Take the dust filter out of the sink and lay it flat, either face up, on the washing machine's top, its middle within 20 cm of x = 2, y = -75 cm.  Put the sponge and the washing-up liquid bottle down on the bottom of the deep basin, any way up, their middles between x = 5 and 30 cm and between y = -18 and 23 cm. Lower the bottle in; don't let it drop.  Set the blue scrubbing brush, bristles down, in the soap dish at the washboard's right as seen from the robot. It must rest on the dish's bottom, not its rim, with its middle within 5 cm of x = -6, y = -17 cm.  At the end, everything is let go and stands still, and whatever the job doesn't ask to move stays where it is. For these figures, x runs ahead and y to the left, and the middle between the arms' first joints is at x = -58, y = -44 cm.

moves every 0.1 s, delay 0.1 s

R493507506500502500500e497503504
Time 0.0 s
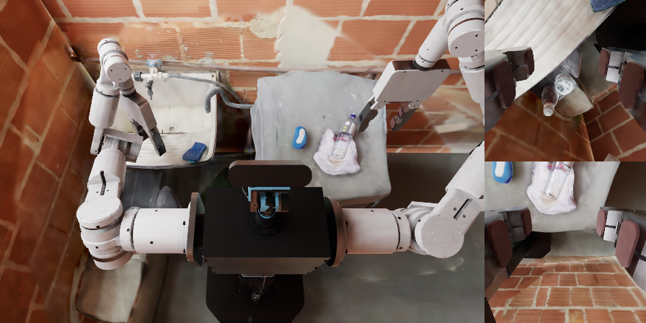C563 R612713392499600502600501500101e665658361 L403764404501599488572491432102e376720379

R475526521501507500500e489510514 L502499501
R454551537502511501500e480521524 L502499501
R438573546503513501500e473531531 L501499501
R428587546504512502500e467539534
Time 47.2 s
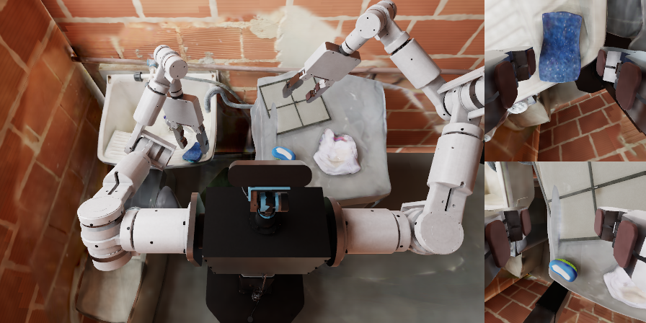C563 R553742450459591509591540506101e644664376 L443785414509597478591483462101e402730382

L500508500e496503499
L500524498500501501500e488510495
L499527495e486512494
L498515496e492507496
L499504499
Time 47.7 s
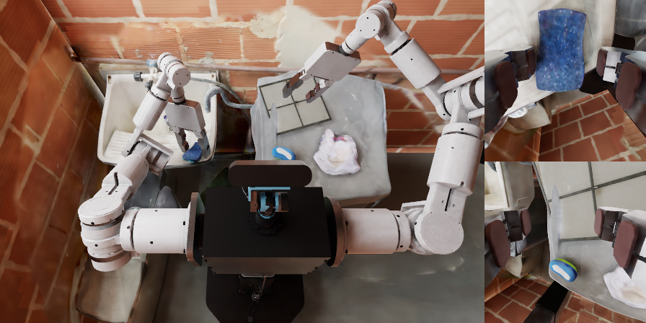C563 R553742450459591509591540506101e644664376 L443794412508597478591484461101e400733381

hold
hold
hold
L500500500501500500460
L500500500501500500460
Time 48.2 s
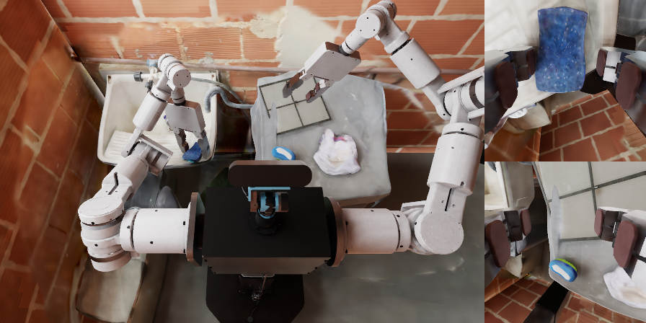C563 R553742450459591509591540506101e644664376 L443793412508597478591484461062e399733381

L500500500500500500488
L500500500500500500489
hold
L500500500500501500505
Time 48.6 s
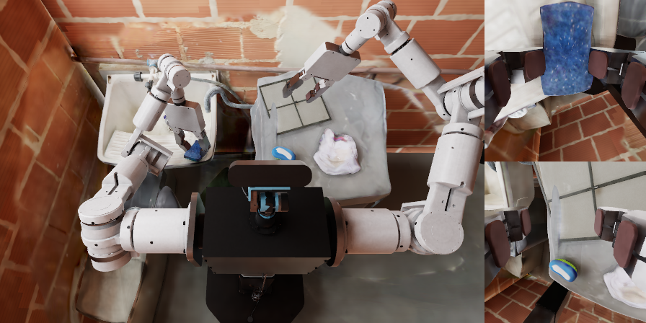C563 R553742450459591509591540506101e644664376 L443794412508597478591484462046e399733381

hold
hold
hold
hold
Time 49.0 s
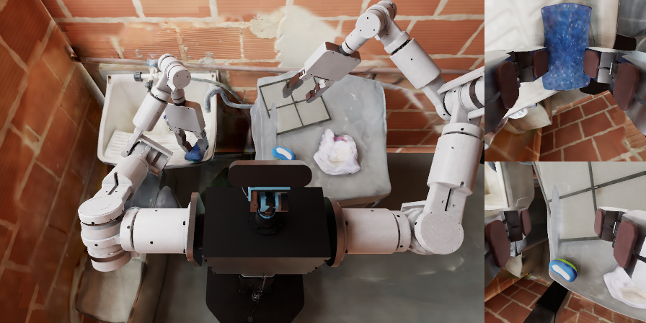C563 R553742450459591509591540506101e644664376 L443794412508597478591484461049e399733381

hold
L500494500
L500488500
L500485500
L500485500
L500486501
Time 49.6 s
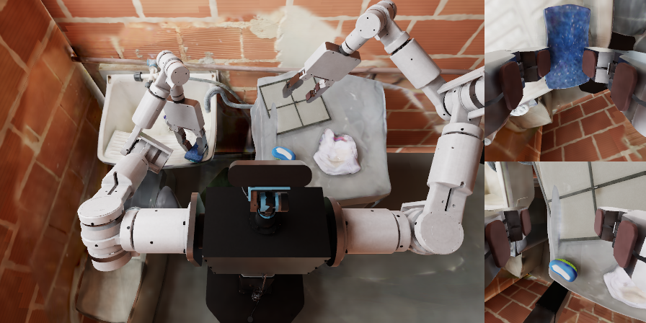C563 R553742450459591509591540506101e644664376 L443789412507597478591484460049e400731382

L501487501
L500500500
L500500500
L500498499
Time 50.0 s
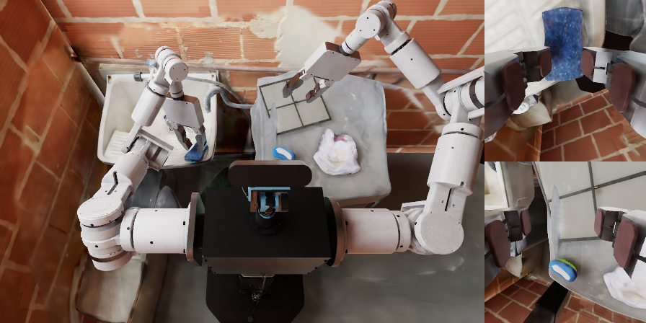C563 R553742450459591509591540506101e644664376 L443786412508597478591484461048e400728383

L500498500
hold
hold
hold
